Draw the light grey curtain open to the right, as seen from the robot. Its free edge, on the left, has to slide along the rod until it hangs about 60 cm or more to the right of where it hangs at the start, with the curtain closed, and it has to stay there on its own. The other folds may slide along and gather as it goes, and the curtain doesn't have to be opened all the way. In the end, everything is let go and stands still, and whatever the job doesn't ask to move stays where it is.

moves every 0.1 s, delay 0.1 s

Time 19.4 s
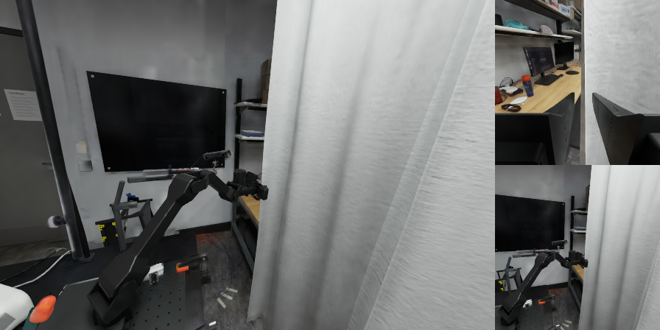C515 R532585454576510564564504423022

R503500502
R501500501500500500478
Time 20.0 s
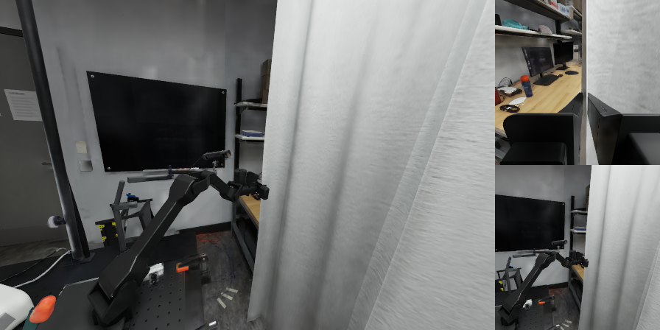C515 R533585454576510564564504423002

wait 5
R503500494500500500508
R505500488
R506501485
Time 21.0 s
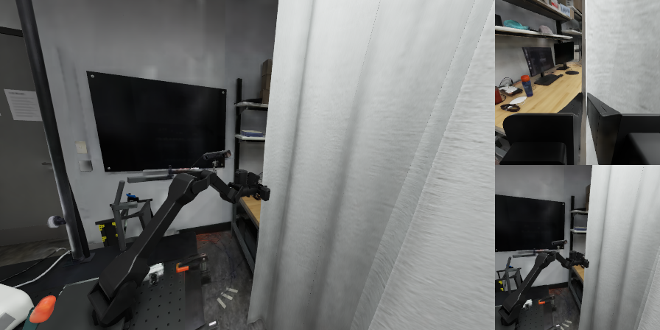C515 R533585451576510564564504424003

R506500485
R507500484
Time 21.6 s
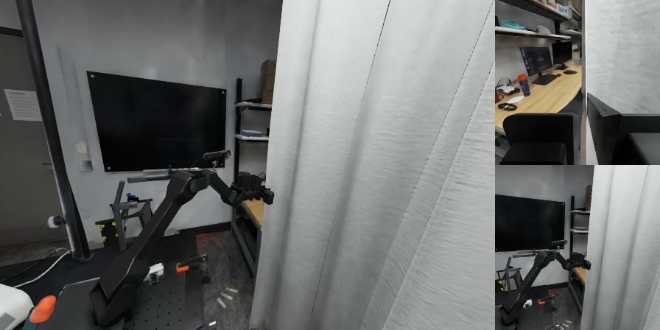C515 R537585443576510564564504424003

R506500485
R506501485499501500500
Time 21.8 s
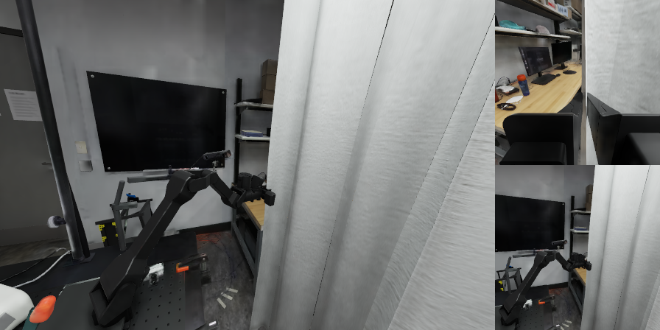C515 R538585440576510564564504424003

R507500484
R506500485
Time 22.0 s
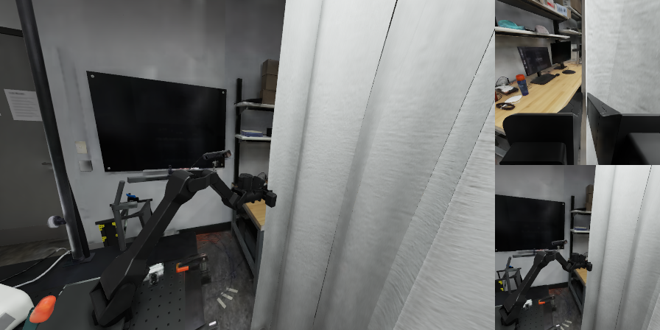C515 R539585437576510564564504423003

R506499485500501500500
R506499485
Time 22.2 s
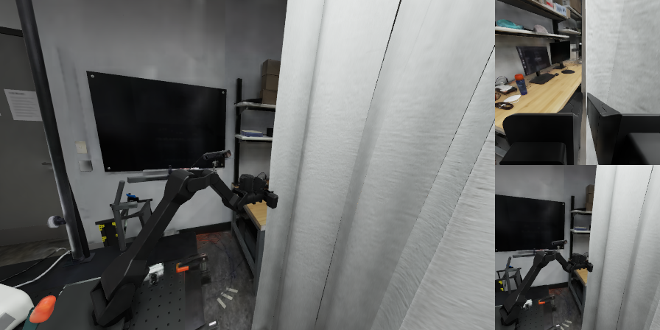C515 R540585434576511564564504423003

R507499484
R507499484501502500500
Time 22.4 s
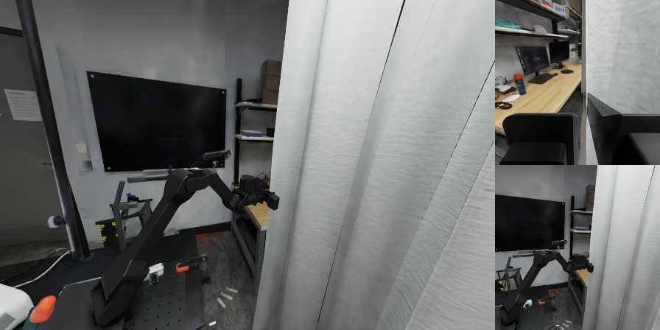C515 R541585432576511564564504423003

R506500485
R505499486
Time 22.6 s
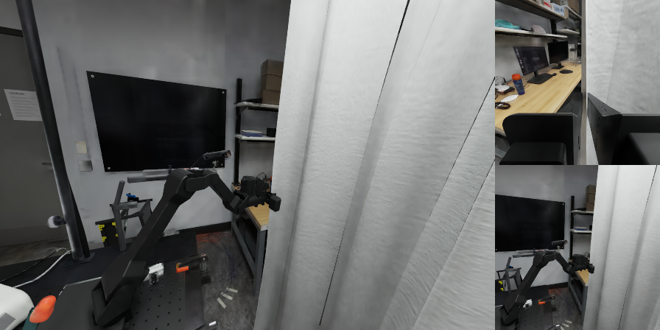C515 R542585429577511563563504423003

R506498485
R506499485
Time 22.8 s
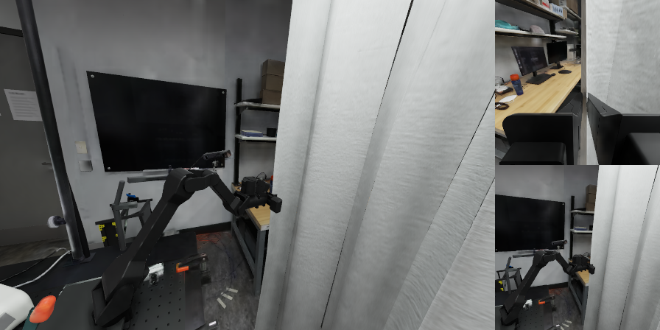C515 R543585426577510563563504422003

R507499484
R507499484500502500500
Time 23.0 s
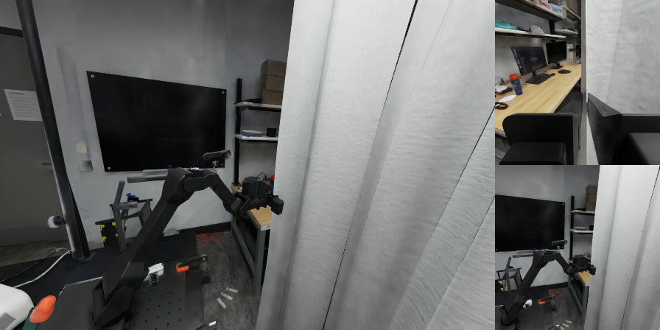C515 R544585424577511563563504422003

R506499485
R506499485
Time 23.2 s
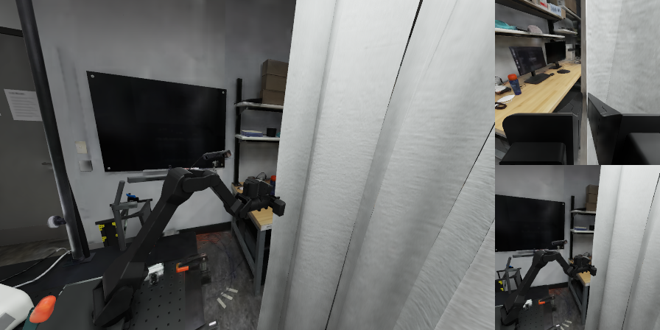C515 R545585421577511562562504422003

R506499485
R506499485
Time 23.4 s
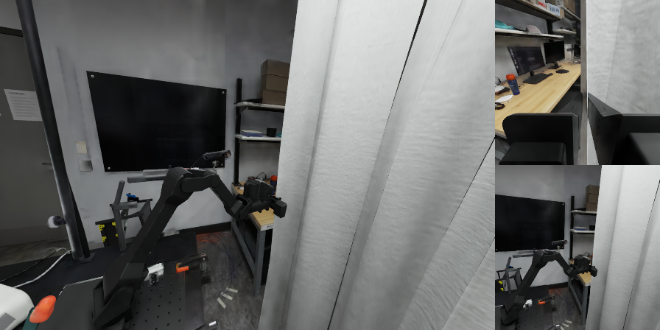C515 R546585418578511562562504422003

R506499484500502500500
R506499484
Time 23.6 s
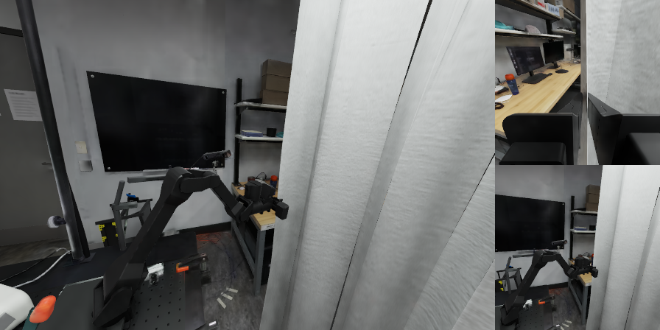C515 R548585415578511562562505421003

R506499485
R506498485
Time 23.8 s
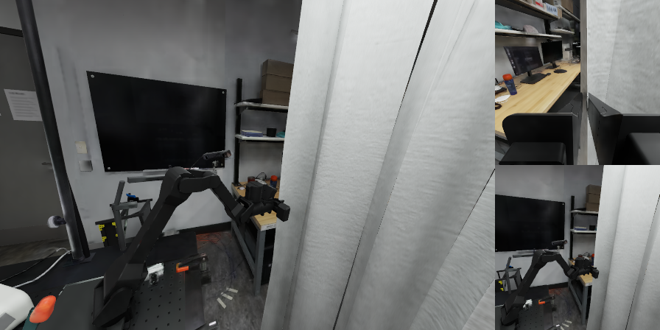C515 R549585413578511561561505421003

R506498484500502500500
R507498484
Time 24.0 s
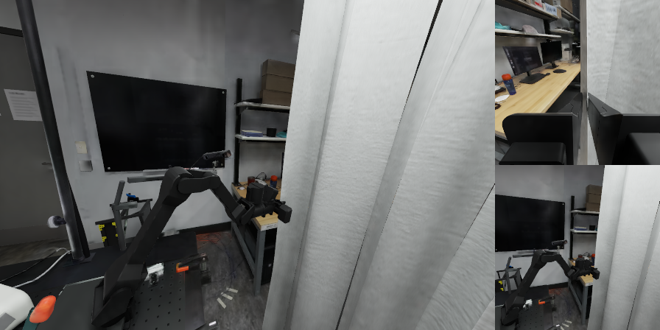C515 R550585410579511561561505421003

R506498485
R506498484
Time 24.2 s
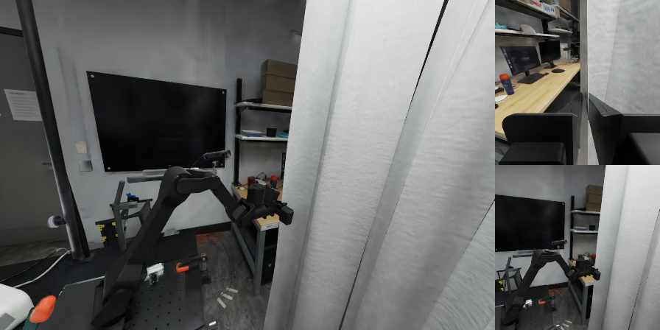C515 R551585407579511560560505420003

R506499484500502500500
R506498484
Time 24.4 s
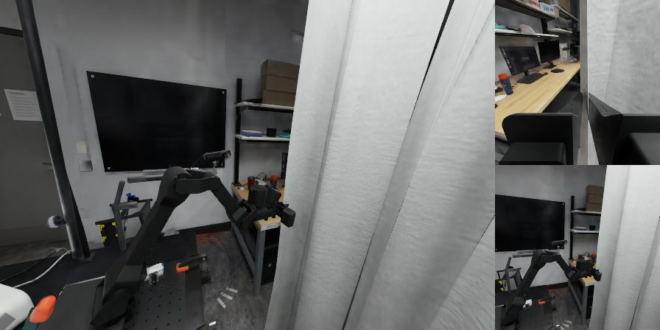C515 R552585404579511560560505420003

R506498485
R507498485501502499500
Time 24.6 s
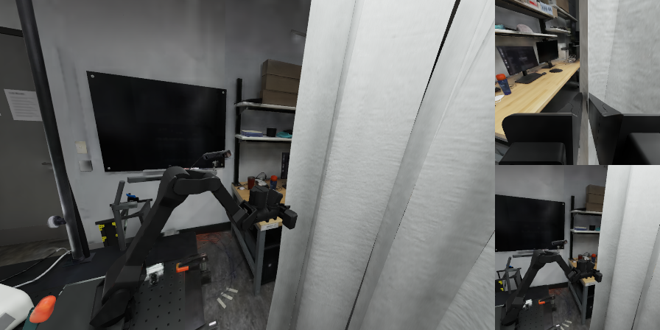C515 R553585401580512559559505419003

R507498485
R506498485
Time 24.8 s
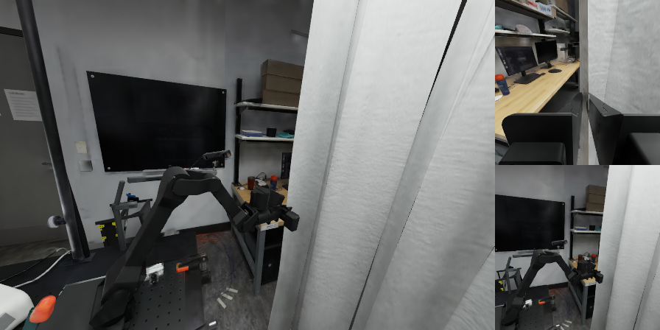C515 R554585399580511559558505419003

R506498484500502500500
R506499485
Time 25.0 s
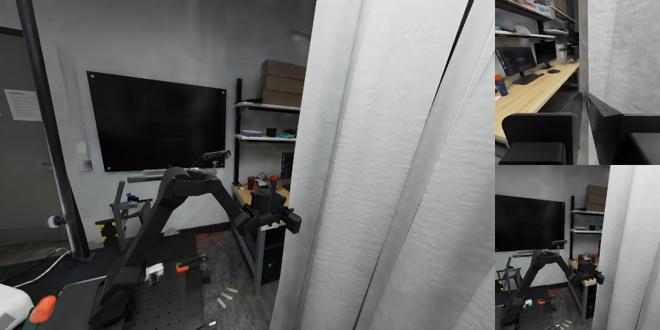C515 R555585396581511558558505419003

R506498485
R506497484500502500500
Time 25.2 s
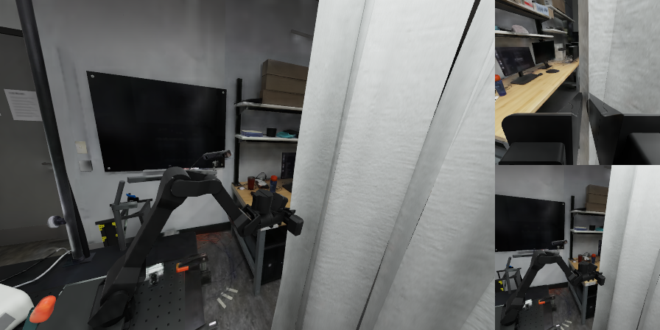C515 R556585393581511557557505418004

R506498485
R506498485
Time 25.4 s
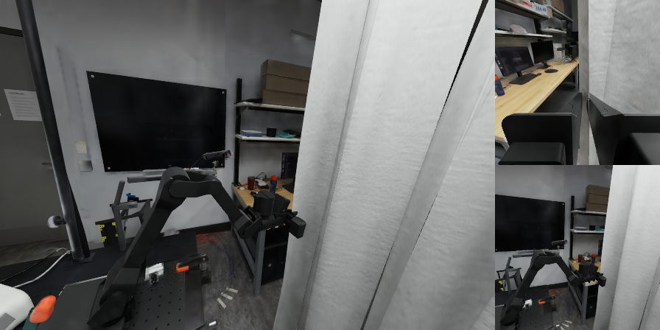C515 R557585390582512557557505418004

R506498484501502499500
R506498484
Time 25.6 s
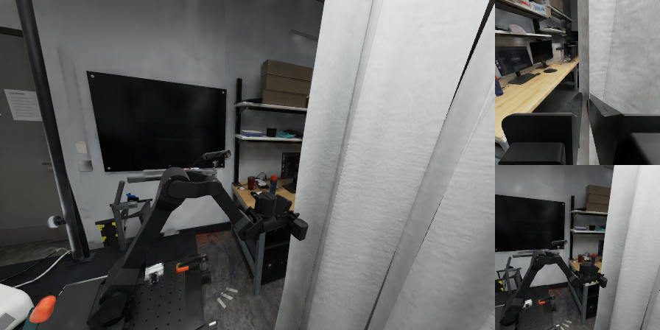C515 R558585388582512556556505417004

R506498485
R506498485500502500500
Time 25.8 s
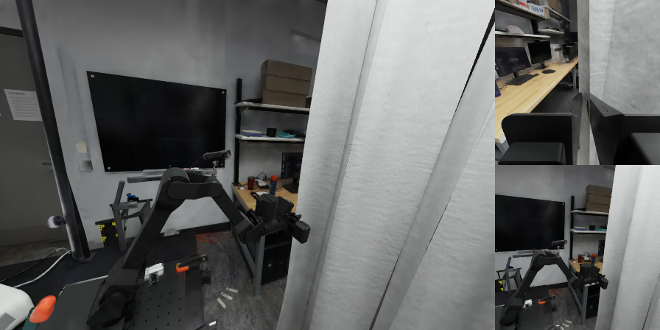C515 R560585385582511556555506417004

R506498484
R506498484
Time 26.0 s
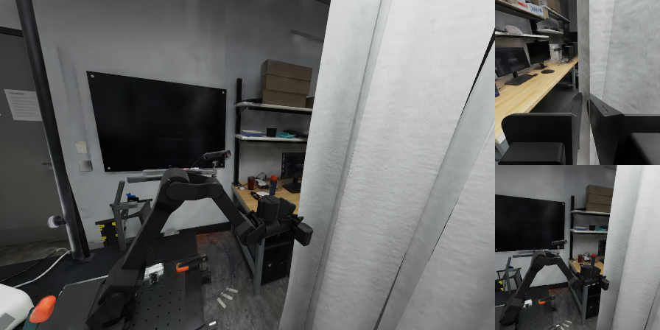C515 R561585382583511555555506416004

R506498484500502499508
R506498485
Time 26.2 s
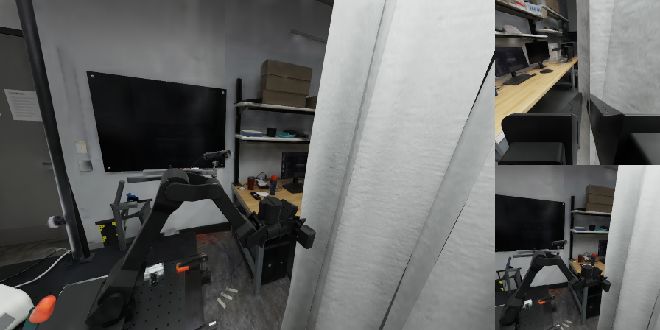C515 R562585379583511554554506416004

R506498485501502500500
R506498484501502500500
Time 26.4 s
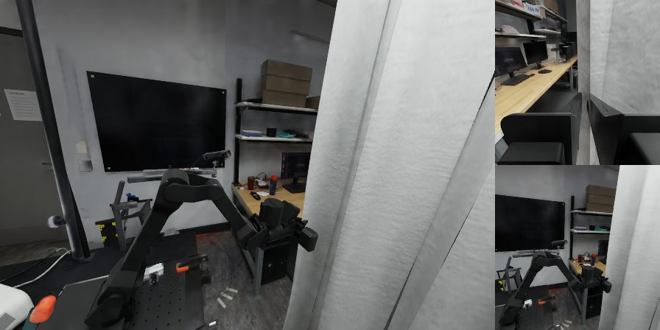C515 R563585377584511554553505416004

R506498485
R505498485500502500500
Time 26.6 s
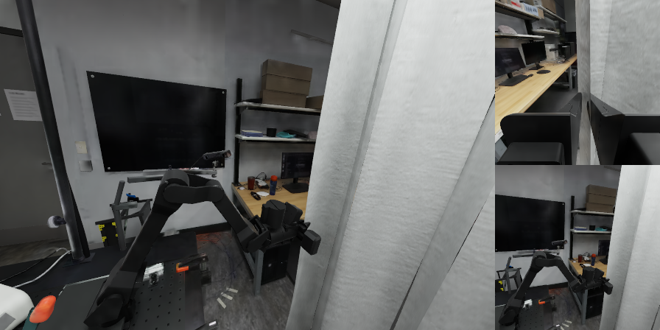C515 R564585374584511553552506415005

R506498485500503500500
R506497484
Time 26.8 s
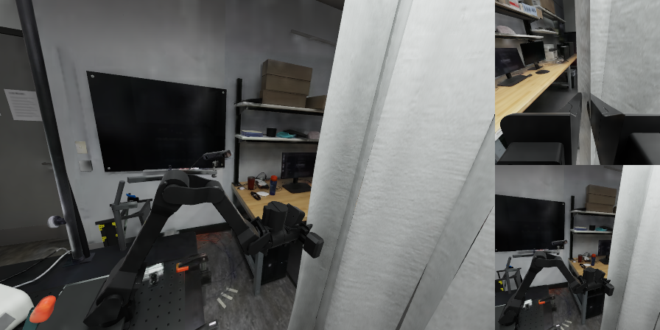C515 R565585371585511552552506415005

R506498485
R506497485500502499500
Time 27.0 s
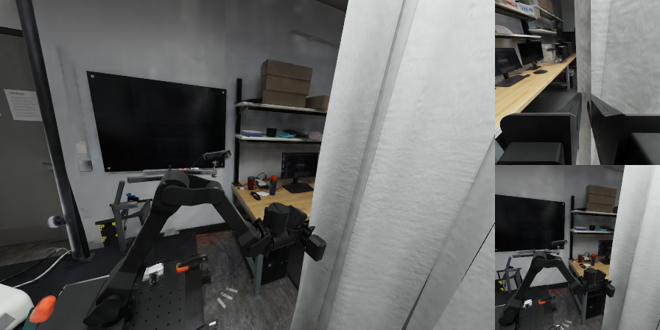C515 R566585368585511551551506414005

R506497485
R506498484500503499500
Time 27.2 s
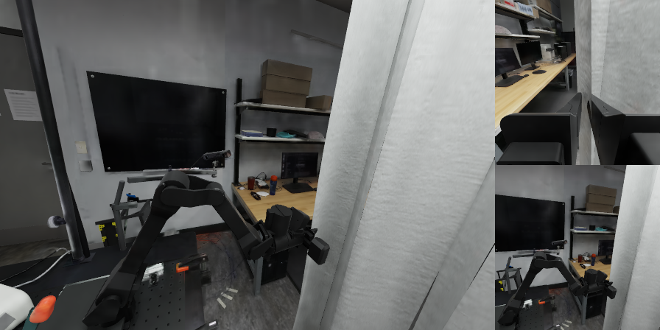C515 R567585366586511550550506414005

R506498484
R506497484
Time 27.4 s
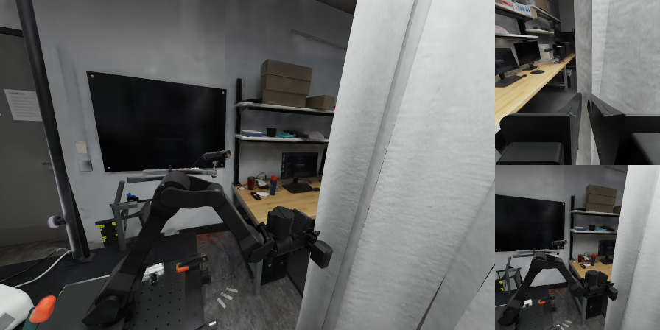C515 R568585363586511549549506413005

R506498485501502500500
R507497484
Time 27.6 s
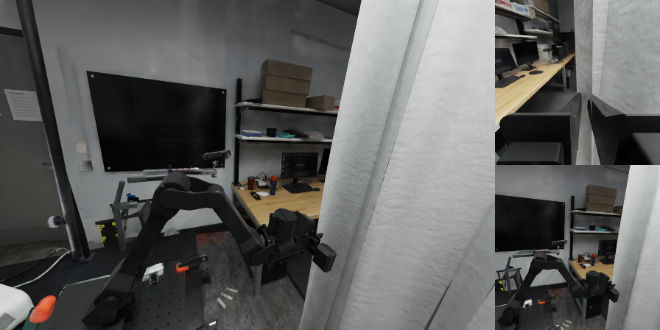C515 R569585360587511549548506413005

R506498485500502500500
R506497484500503499500
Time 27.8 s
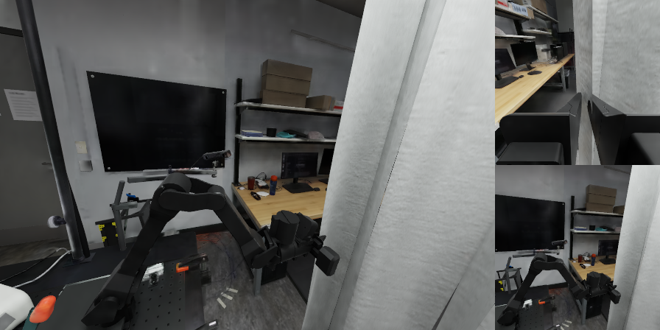C515 R570585357587511548547506412005

R506497484500503499500
R506498485500502500508
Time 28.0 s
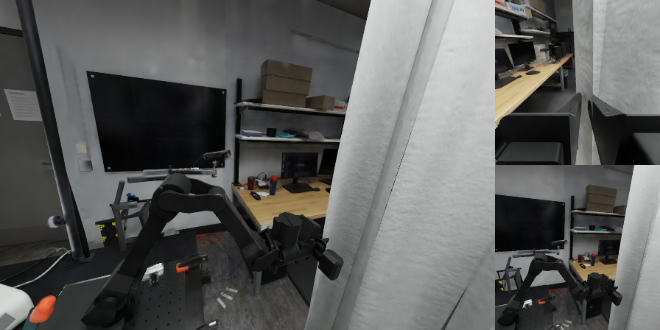C515 R571585355588511547546506412006

R507498484500502500500
R507498484500503499500
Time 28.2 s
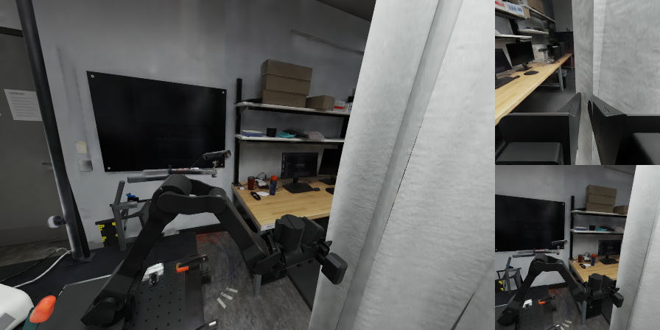C515 R573585352588511546545506411006

R506498484501503499500
R506497484
